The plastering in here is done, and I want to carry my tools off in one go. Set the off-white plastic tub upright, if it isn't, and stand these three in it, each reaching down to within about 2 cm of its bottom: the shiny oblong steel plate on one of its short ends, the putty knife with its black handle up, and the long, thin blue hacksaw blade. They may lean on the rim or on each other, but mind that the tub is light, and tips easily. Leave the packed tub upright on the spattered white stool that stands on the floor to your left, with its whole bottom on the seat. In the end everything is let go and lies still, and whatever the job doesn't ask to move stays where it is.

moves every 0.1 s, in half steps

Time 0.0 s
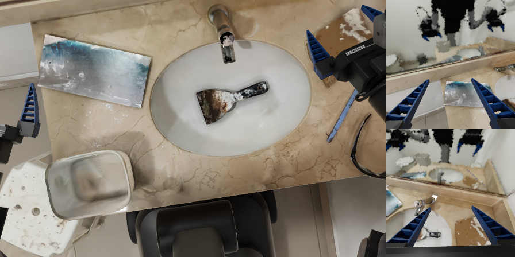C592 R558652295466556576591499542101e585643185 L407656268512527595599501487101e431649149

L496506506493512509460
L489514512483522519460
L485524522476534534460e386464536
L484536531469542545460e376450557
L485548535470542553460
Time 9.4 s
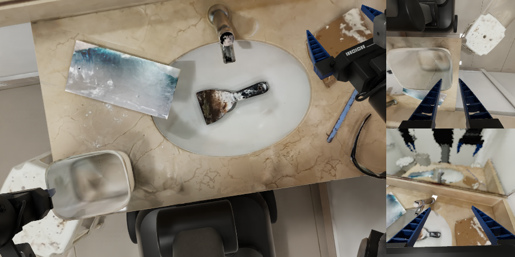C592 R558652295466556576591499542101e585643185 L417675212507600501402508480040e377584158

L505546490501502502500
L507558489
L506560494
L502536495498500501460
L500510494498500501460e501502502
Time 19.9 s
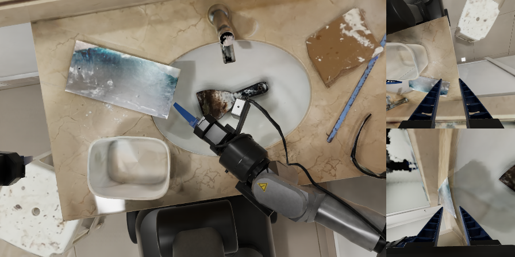C592 R485703258427536559528593478040e587641193 L409667231507600500400507504040e379574173

hold
R486506509
R473514518500504500500
R464512525
R467512527
R468512528
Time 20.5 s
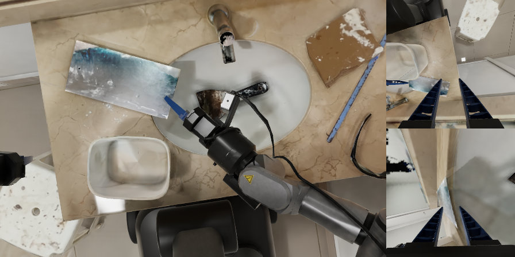C592 R479706263429536560528593477040e580644195 L409667231507600500400507504040e379574173

R468514528
R478490516500500500461
R491464505500500500461
R498432501499502504476
R504418499501500502490
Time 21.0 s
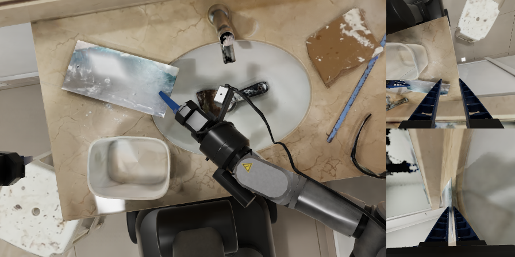C592 R476698266429536561527593476009e580642199 L409667231507600500400507504040e379574173

R499410498500498500492
R497408499500496500494
R497422499
R499438498
R497464499
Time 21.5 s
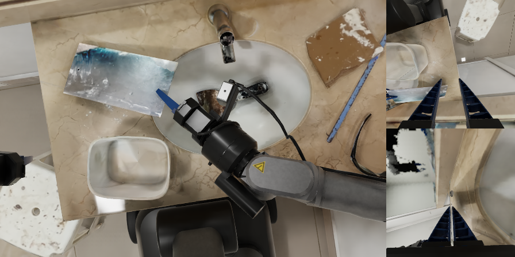C592 R476680265428536560527593476004e588633211 L409667231507600500400507504040e379574173

R496486501
hold
hold
R497496499
R497496499
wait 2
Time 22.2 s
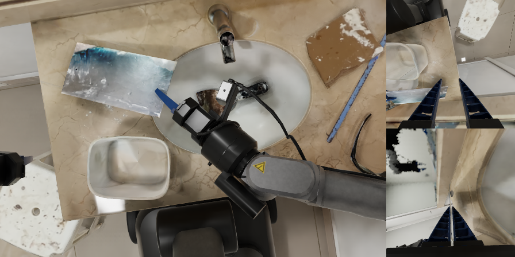C592 R476679265428536560527593477004e588630214 L409667231507600500400507504040e379574173

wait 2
R491472499502498489497
R481444500505494477497
R464398496506482468497
R459378491503474461497
R457370492504464464497
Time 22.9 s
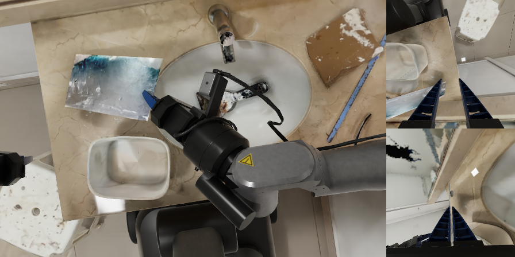C592 R470663262433556549554582481004e583612233 L409667231507600500400507504040e379574173

R460376495506460468497
R470392498506458475497
R471396497504454482497e482362528
R479414501504452486497
R480422503506452492497
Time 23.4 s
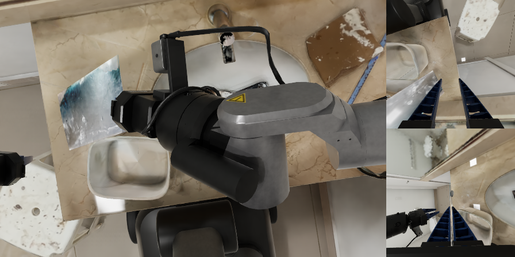C592 R464640258431570520572569511004e577579245 L409667231507600500400507504040e379574173

R486438503509454495497
R489452506509458497497
R494470506504474499497
R492474503503472501497
R494472494506458500497
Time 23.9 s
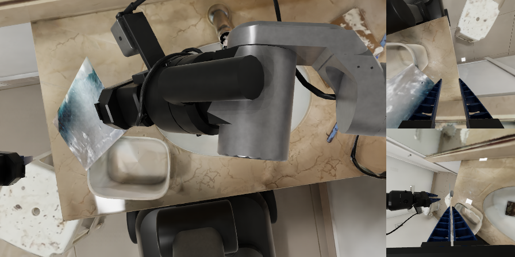C592 R462631256430572498565564542004e574572245 L409667231507600500400507504040e379574173

R493474498504454501497
R495476498503452501497e463544515
R497482497500452500497
R496484495501452502497
R499488496501454502497
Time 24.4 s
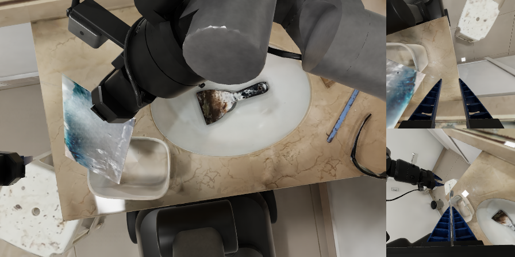C592 R462627254439573470538561569004e563579248 L409667231507600500400507504040e379574173

R501490496501452502497
R502488495501452502497
R502486493501452502497
R501490496501462502497e420504495
R498492494500472500497e431500491
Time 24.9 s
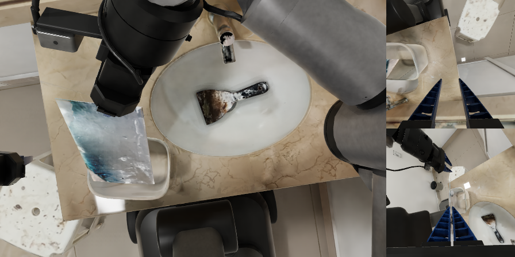C592 R465625252456574449506560580004e545580248 L409667231507600500400507504040e379574173

R497494497498486501497
R496496501
hold
hold
hold
R499518498
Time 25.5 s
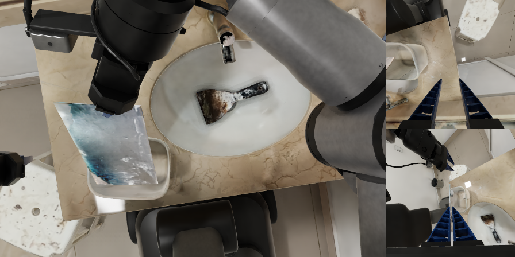C592 R464625252458573447503560580004e540581247 L409667231507600500400507504040e379574173

R499536496
R502564495
R502580493
R504588492
R503586490498500501497
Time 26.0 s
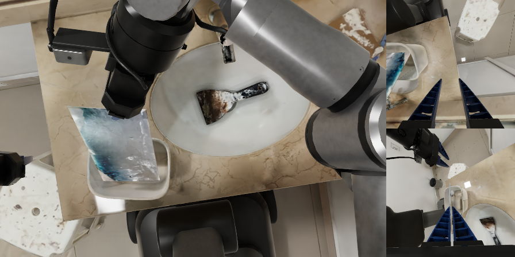C592 R464641251457573447503560580004e542589247 L409667231507600500400507504040e379574173

R502578493
R502572493
R501562497
R501556497e492540490
R502534499e495528493
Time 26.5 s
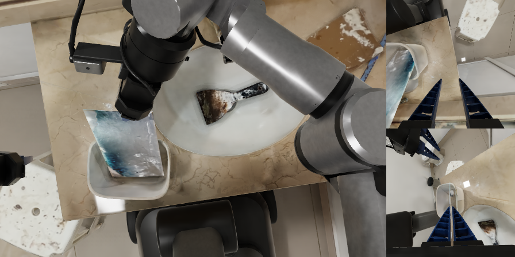C592 R464657250458573447503560580004e541597246 L409667231507600500400507504040e379574173

R499510496
hold
hold
hold
R499500498498500501540
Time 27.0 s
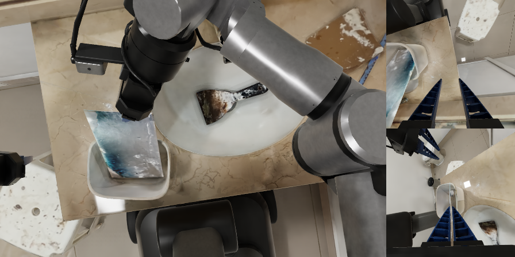C592 R464657250457573446503560580009e541598245 L409667231507600500400507504040e379574173

R499500498500500500540
R502502499500500500540
R503502501500500500523
R503502503500500500509
hold
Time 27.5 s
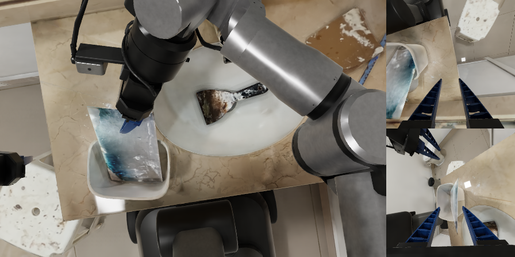C592 R464657250457572446502561580055e541598245 L409667231507600500400507504040e379574173

hold
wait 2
R508486512
R519470523
R529454541501504502475
R539448550501506504475
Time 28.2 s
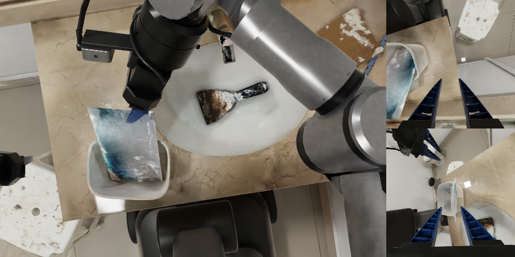C592 R469651255456572446503561579039e545597246 L409667231507600500400507504040e379574173

R558486545491520522486
R573524533483534542500
R586574514484538538500
R576590498490536531500
R564608488502538525500e619602411
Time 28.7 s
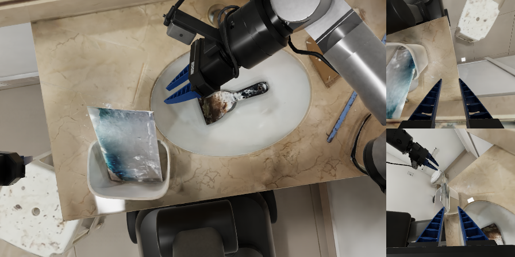C592 R485662261424551460505566575031e573611238 L409667231507600500400507504040e379574173

R563620486510544516500e610598391
R574618482522546503500
R588616486533548490500
R604596488535548479500
R616580491532548472500
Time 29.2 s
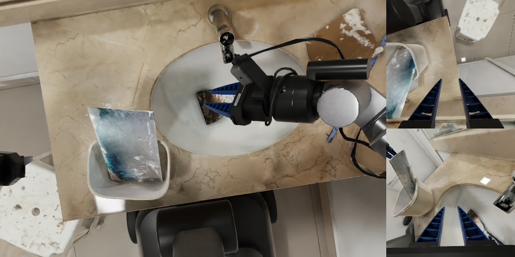C592 R506689262421560510542542580031e601621210 L409667231507600500400507504040e379574173

R625560498523546475500e572468411
R628550501514544480500e551474418
R637534515502550482500
R640520518491552482500
R644504523483556483500
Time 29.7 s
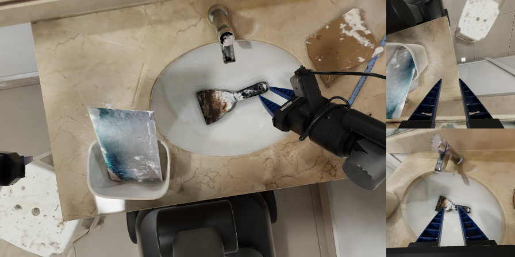C592 R541699267447573543580528553031e613614192 L409667231507600500400507504040e379574173

R648494522479562482500
R648486522481568481500
R644482517482570479500e508492474
R641486509486576478500e499502485
R639486508491578474500
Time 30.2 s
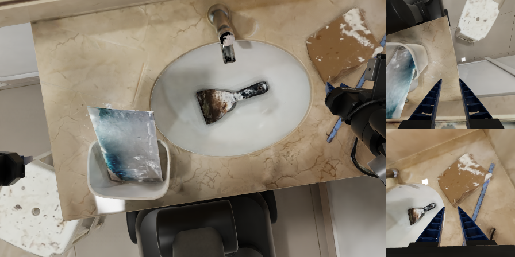C592 R580696270495587549598513487031e615614184 L409667231507600500400507504040e379574173

R614504498493574475500
R591516499496568476500
R540534500498538488500
R502542506502508499500
R496530501
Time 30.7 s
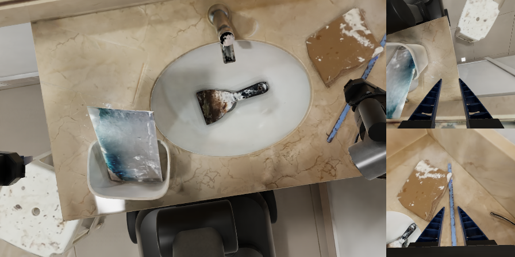C592 R595702271524587544587500451031e608625185 L409667231507600500400507504040e379574173

R499512498
hold
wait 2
R498504494498498501500
R499506490497496499500
R499504490
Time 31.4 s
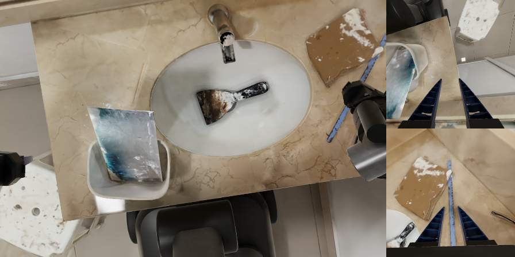C592 R595704269524587543588500452031e608625184 L409667231507600500400507504040e379574173

R498504494500496500500
R498506494
R501510496
R499514498
R500510500
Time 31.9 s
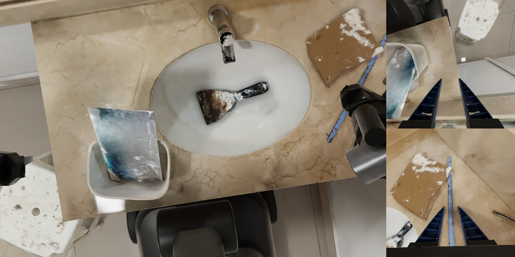C592 R595706268523587544589500454031e608625183 L409667231507600500400507504040e379574173

R498506501
R499506503
R499508503
R499508503
R499506503
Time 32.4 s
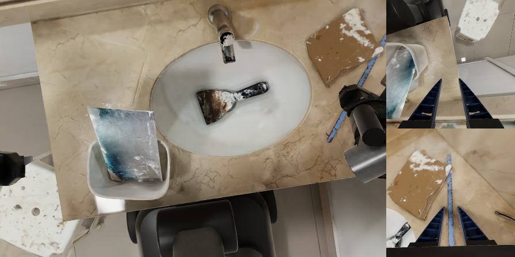C592 R595708268523587544589500454031e607626183 L409667231507600500400507504040e379574173

R498508501
R498508501
R500500500
R500500500
hold
